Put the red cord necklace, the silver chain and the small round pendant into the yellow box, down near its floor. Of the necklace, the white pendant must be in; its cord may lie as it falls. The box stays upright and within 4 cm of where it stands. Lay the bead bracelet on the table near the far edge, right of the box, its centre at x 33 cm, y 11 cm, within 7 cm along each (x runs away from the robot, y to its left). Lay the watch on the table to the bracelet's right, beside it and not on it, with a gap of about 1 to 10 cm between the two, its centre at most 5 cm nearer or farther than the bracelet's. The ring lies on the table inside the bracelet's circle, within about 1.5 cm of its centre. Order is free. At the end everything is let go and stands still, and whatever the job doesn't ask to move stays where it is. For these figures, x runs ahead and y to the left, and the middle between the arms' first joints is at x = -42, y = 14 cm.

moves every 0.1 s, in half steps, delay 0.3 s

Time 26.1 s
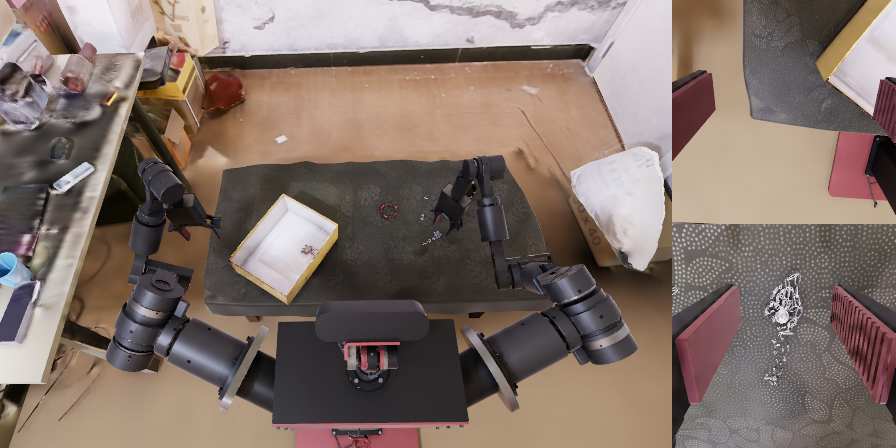C562 R587820420500600501567501426050e612757349 L390771388501600502600498506087e364744347

R494516493
R496514494500506500500
R494516493500508500500
R494516493500506500500
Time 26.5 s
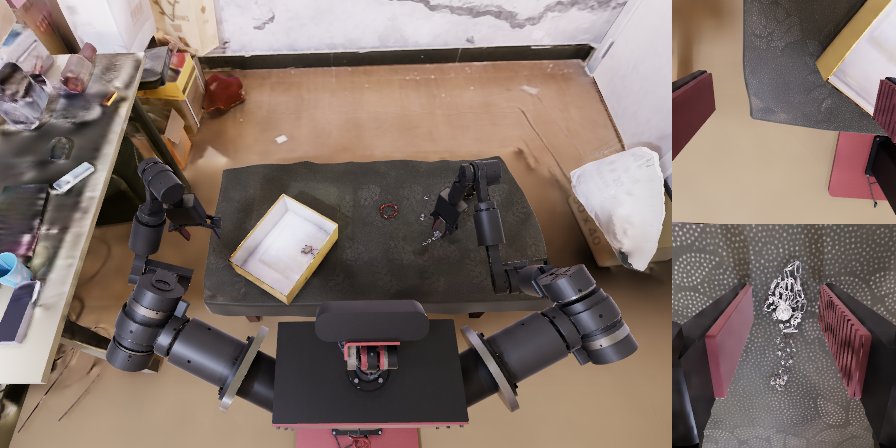C562 R586824419500600501561501421038e610758346 L390771388501600502600498506087e364744347

R496516499
R500516500
R501510498
R501508498
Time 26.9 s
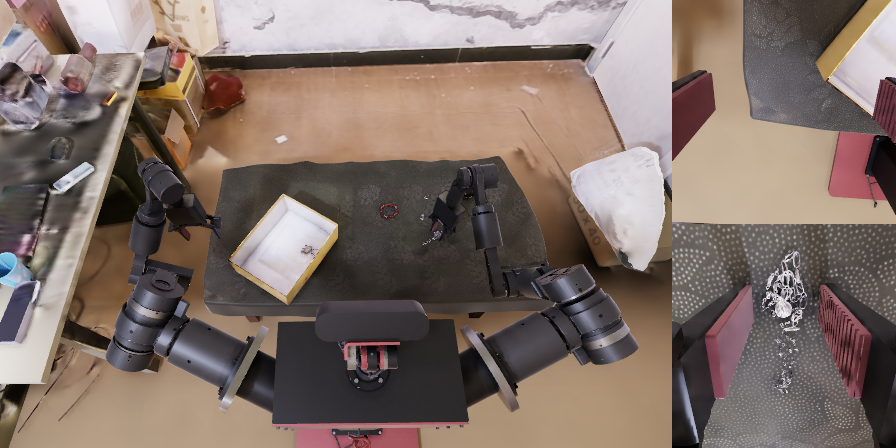C562 R585827418500600501558501418038e608759344 L390771388501600502600498506087e364744347

R500508500
R500502500
R500498500
R500498500500500500478
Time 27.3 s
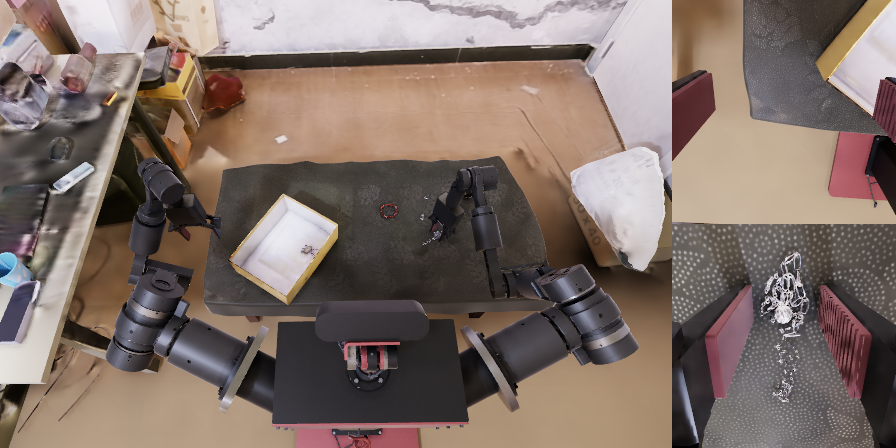C562 R585829418500600501557501418039e608759344 L390771388501600502600498506087e364744347

R501500498500500500478
R500500500500502500486
R501502496500502500493
R500500500500500500493
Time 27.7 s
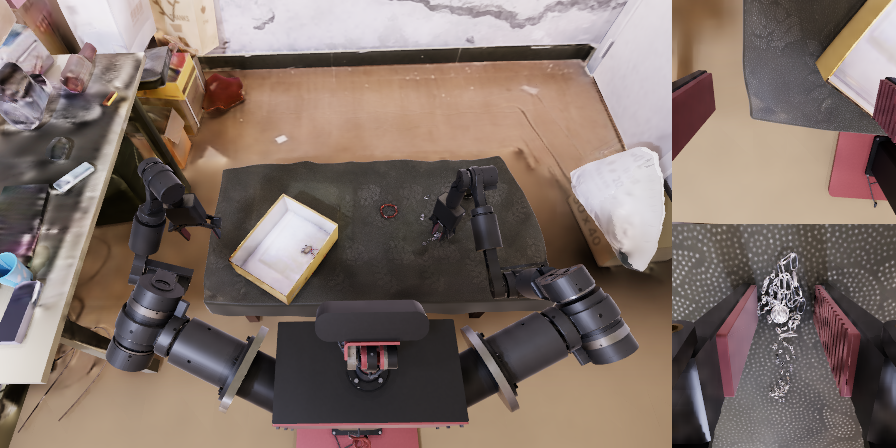C562 R585829418500600501558501418029e608759344 L390771388501600502600498506087e364744347

R500500500500500500493
R500490500
R500478500
R500474500
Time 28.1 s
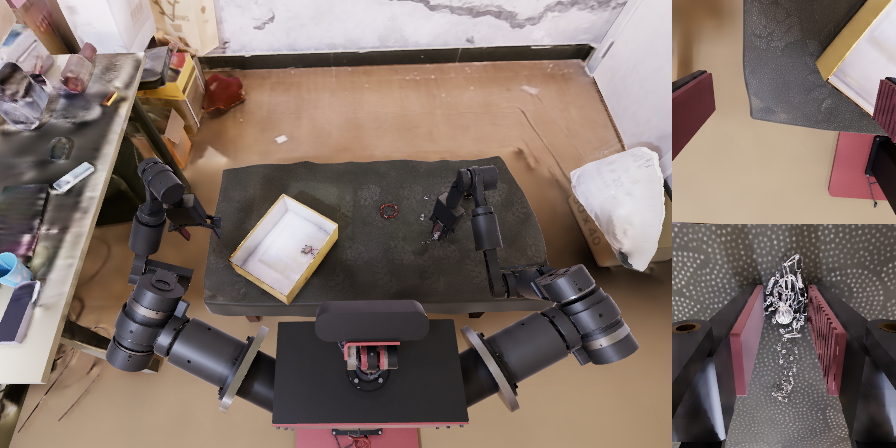C562 R585829418500600501557501418025e608759344 L390771388501600502600498506087e364744347

R500474500
R499484502
R499496502
hold
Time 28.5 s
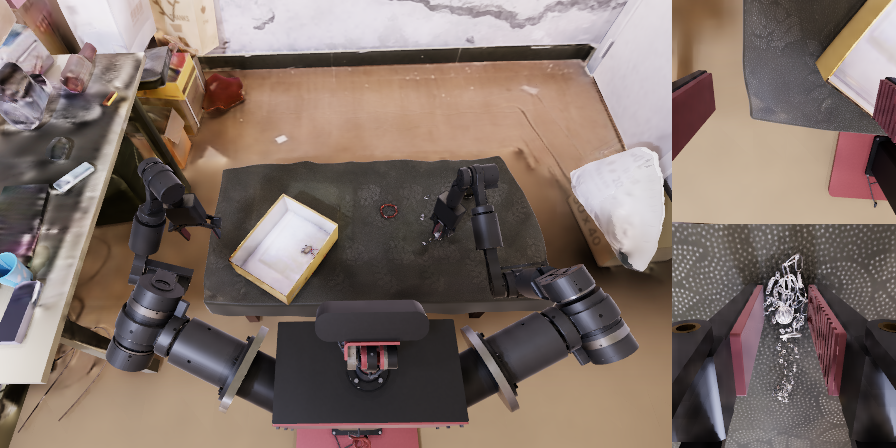C562 R585826417500600500557500418025e608759344 L390771388501600502600498506087e364744347

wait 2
R477496504499494502490e492496505
R416482514504474508490e470488517
R338462523510450512490e445474529
R268436523513428516490e417458540
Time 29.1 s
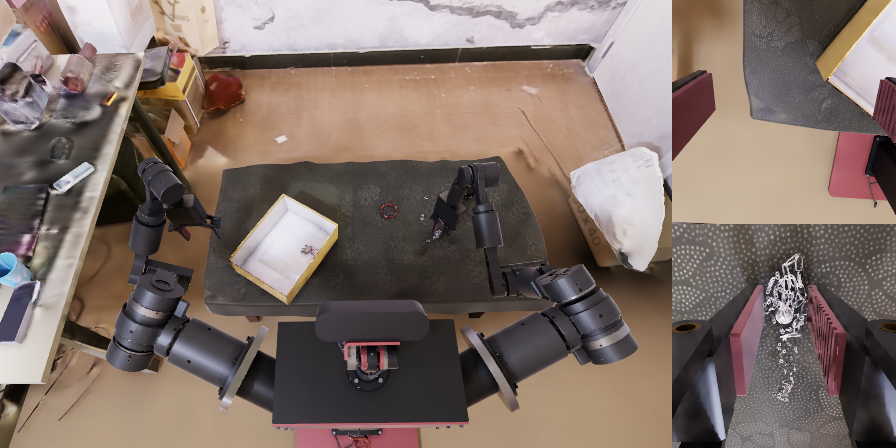C562 R584824418500600501558501418025e607758345 L390771388501600502600498506087e364744347

R221410510520412516490e398442545
R200386487527402514490e388428542
R204372458533394510490e387416535
R225368436537396503504e390408525
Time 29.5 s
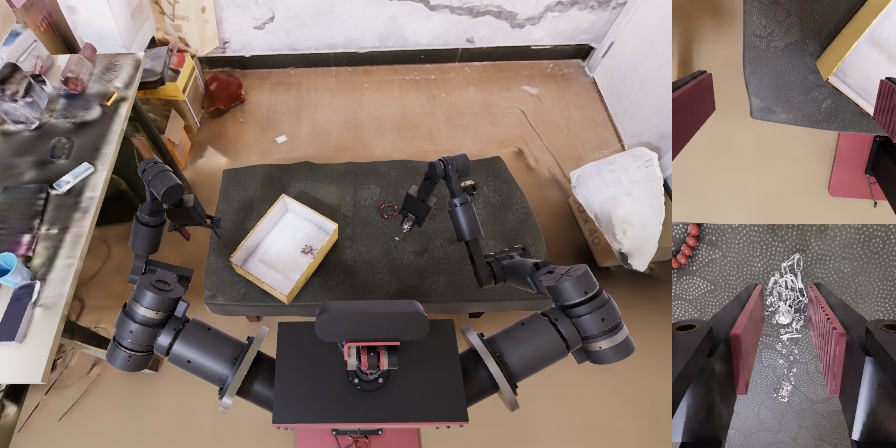C562 R547814422489599506586512450025e595752351 L390771388501600502600498506087e364744347

R260374422541404498500e400406516
R303388416543414494505e414410507
R349410423540428491500e430422500
R500500500500500500500
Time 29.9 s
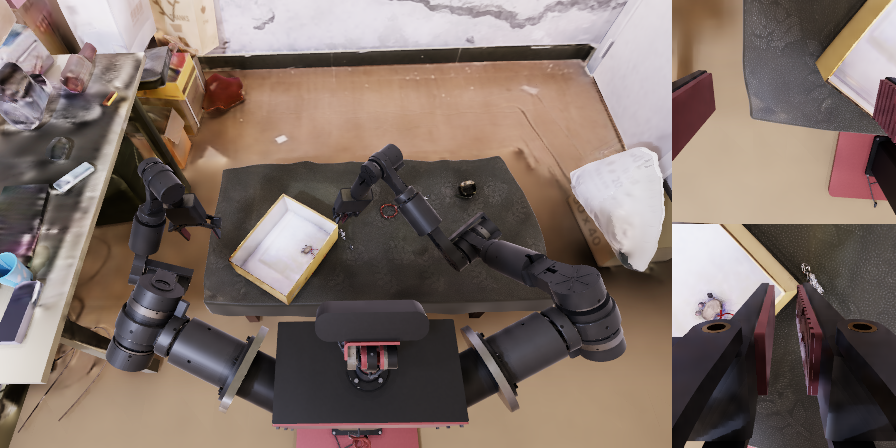C562 R488789412476596517594519527014e574736358 L390771388501600502600498506087e364744347

R500500500500500500500
R482490491510482495500
R474484484504492500500
hold
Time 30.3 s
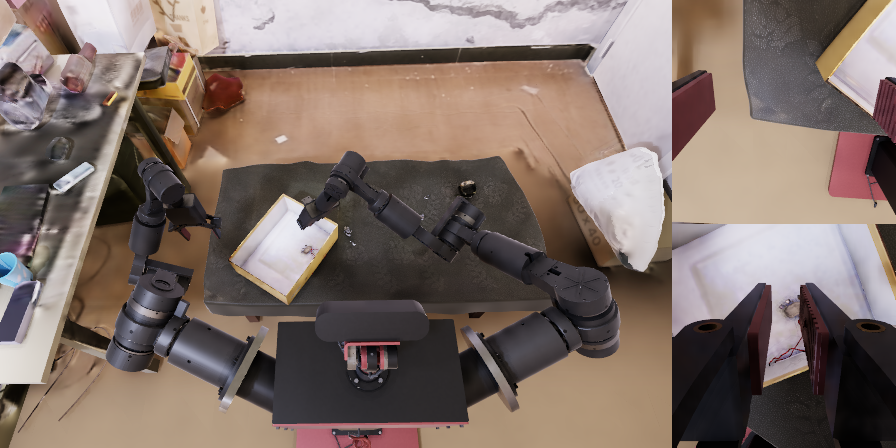C562 R468778403472593524581510558016e564725359 L390771388501600502600498506087e364744347

hold
hold
hold
R511498506500498500527
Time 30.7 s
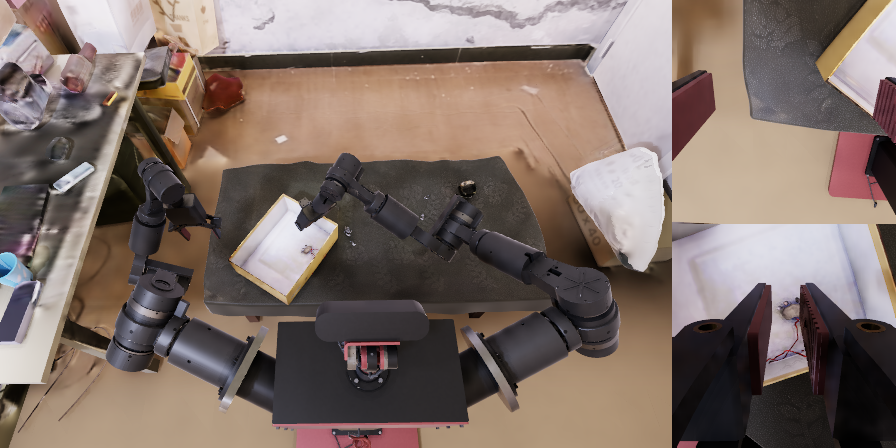C562 R466776401472593525578507562016e562723359 L390771388501600502600498506087e364744347

R521498512502498501527
R525498513502500501518
R527500512e531496526
R527500514501498498500e534492530
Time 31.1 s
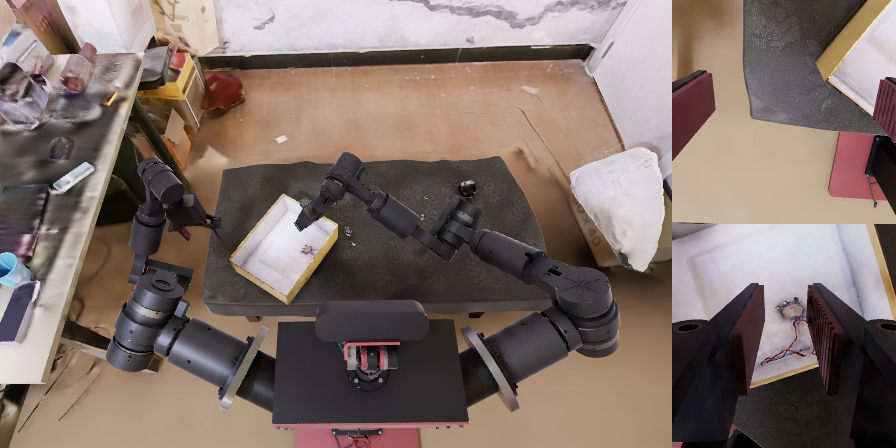C562 R467776402471593525577507563032e564723360 L390771388501600502600498506087e364744347

R528500517
R517498511
R515500510
R521502512502498501500
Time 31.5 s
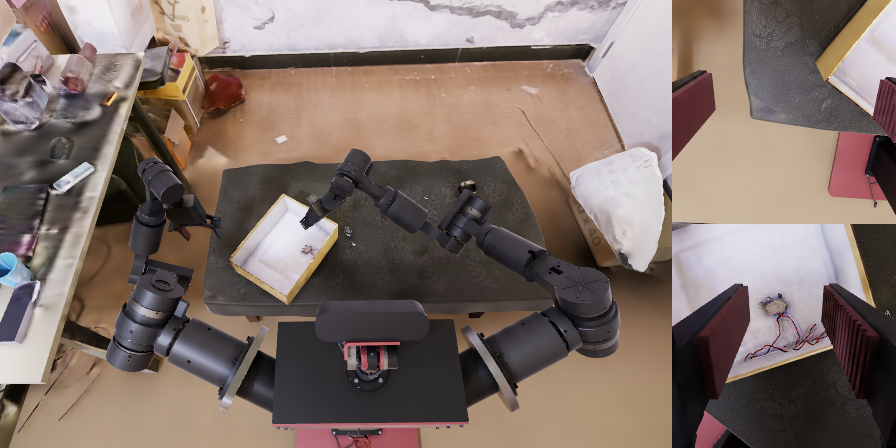C562 R472776405472593525577506563042e569724364 L390771388501600502600498506087e364744347

R527502514e529500519
R527502514501498498500e529496519
R526502516
R524502515
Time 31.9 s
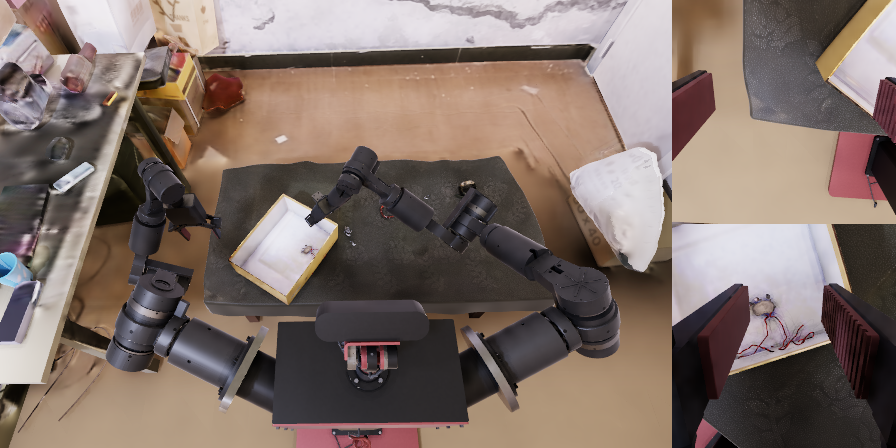C562 R476776407471592526577506564042e573725366 L390771388501600502600498506087e364744347

R517502511
R517504511502498501500
R521504512
R524506515501498498500
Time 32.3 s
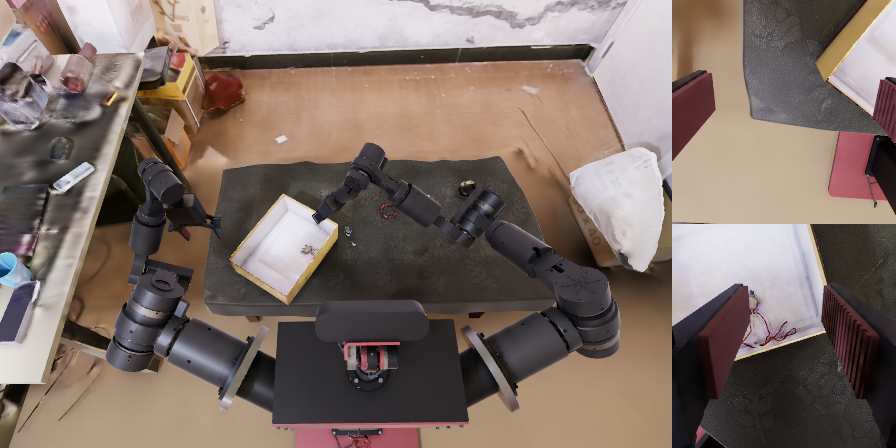C562 R481776410472592526576505565042e578725368 L390771388501600502600498506087e364744347

R524508515
R524508515
R524506515503498499500
R515504510
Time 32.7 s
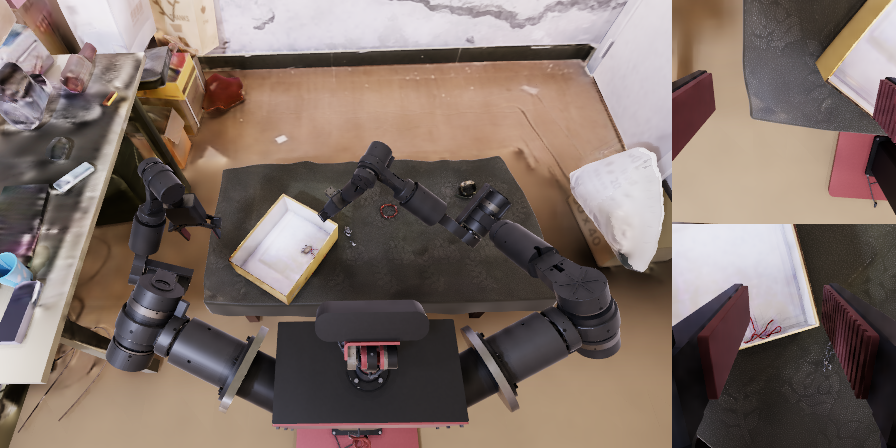C562 R486777412472592527575504566042e582726370 L390771388501600502600498506087e364744347

R514508509
R517512513
R520514516
R520514516500498500500
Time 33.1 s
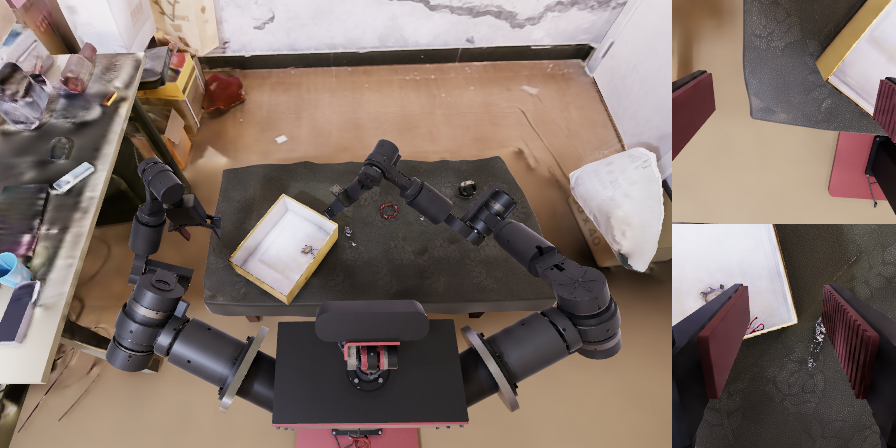C562 R490778415472592527574503567042e585727371 L390771388501600502600498506087e364744347

R520514516
R520516516501498498500
R514510509
R510514508
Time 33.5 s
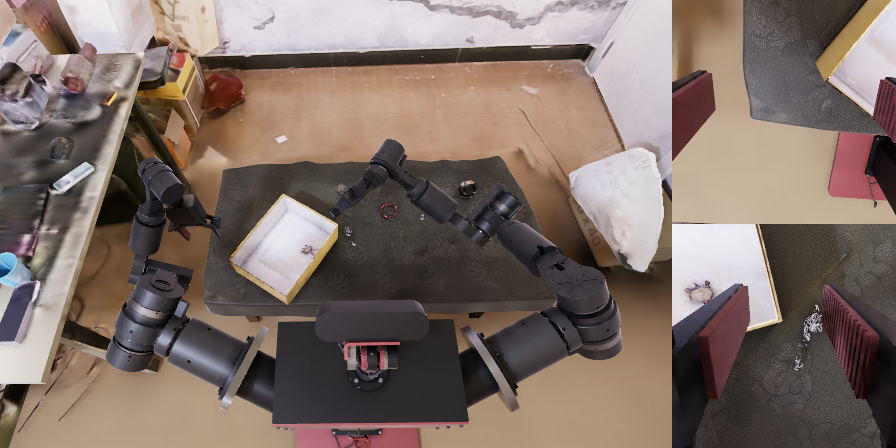C562 R494781418472592527574502568042e589728371 L390771388501600502600498506087e364744347

R511520510
R513524511502498501500
R514524509
R515526510
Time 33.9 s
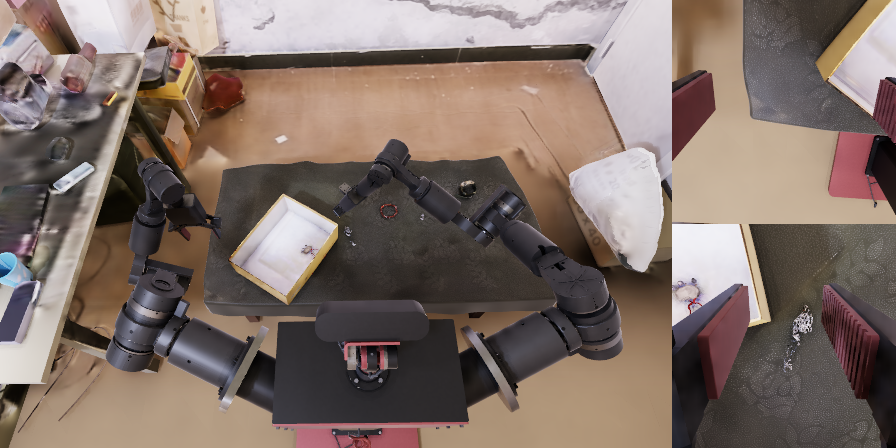C562 R496784420472592527573502568042e592730371 L390771388501600502600498506087e364744347

R513524511501498498500
R508516507
R505518504
R504524506
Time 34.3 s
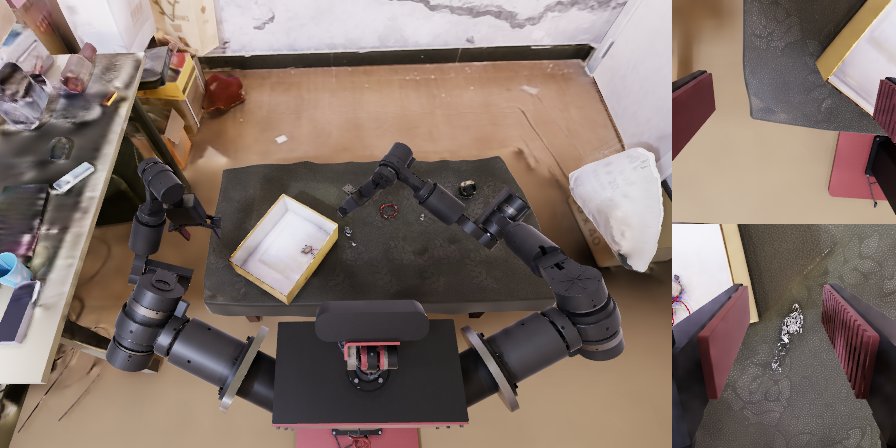C562 R499788423472592528572501569042e595732370 L390771388501600502600498506087e364744347

R506528507
R506528507503498499500
R505530504
R505530504
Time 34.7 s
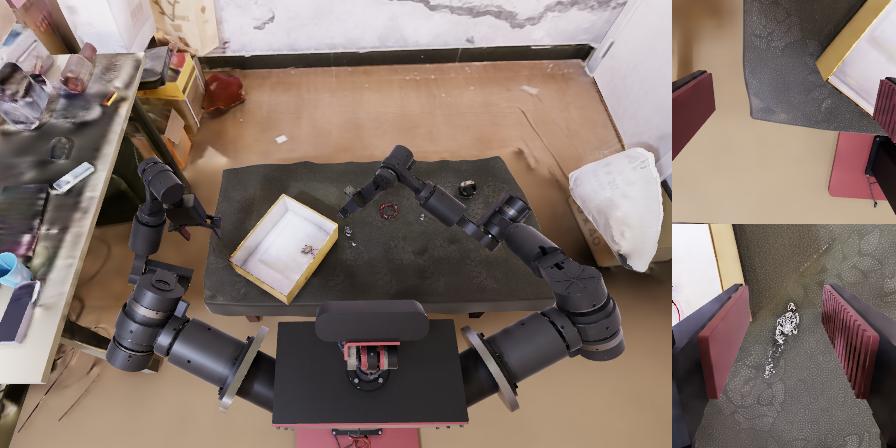C562 R500793424472592528572501570042e596733370 L390771388501600502600498506087e364744347

R505518504
R501518503
R499526502
R500530500
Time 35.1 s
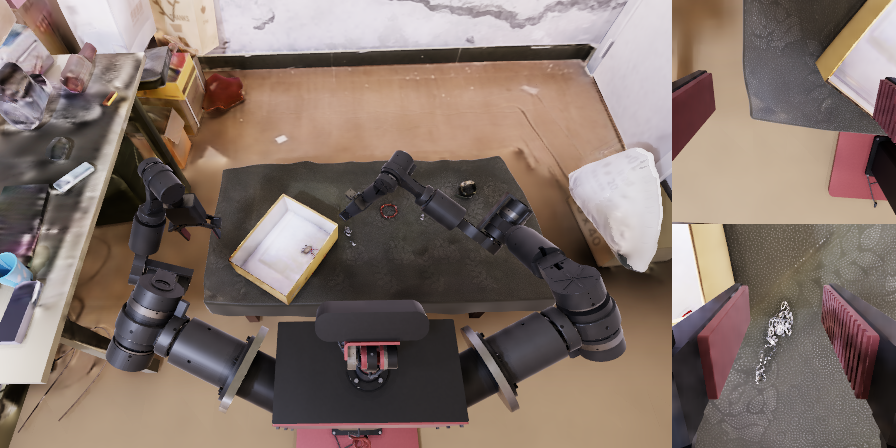C562 R501798425472592529571500570042e598735369 L390771388501600502600498506087e364744347

R500528500
R499526502
R499524502
R500522500
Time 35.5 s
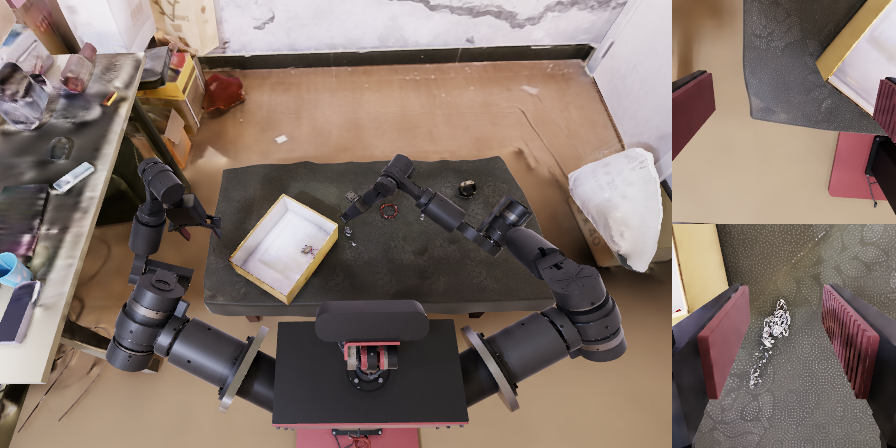C562 R501803426472592529571500570042e598737367 L390771388501600502600498506087e364744347

R500520500
R498518499
R498516499
R498514499
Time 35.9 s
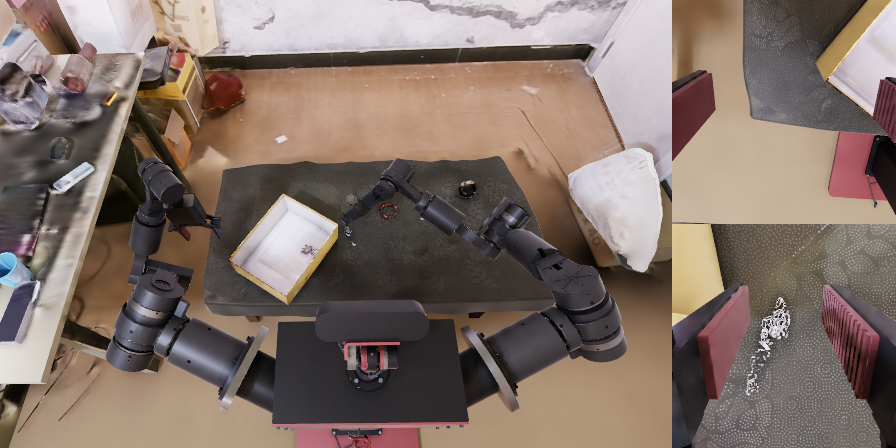C562 R501808426472592529571500570042e598738366 L390771388501600502600498506087e364744347

R500512500
R500512500
R498512499
R498510499
